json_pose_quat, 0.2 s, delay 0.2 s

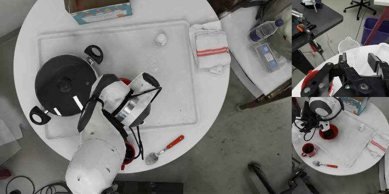R 399 101 191, -60 55 -59, 68 73 -1, 47. Camera 456 -77 1485, 8 1 -100, 4 -100 0
{"arm": {"position": [0.399, 0.101, 0.191], "rotation": [0.424, -0.329, -0.828, -0.162], "gripper": 0.047}}

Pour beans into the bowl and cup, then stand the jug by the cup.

{"done": true}
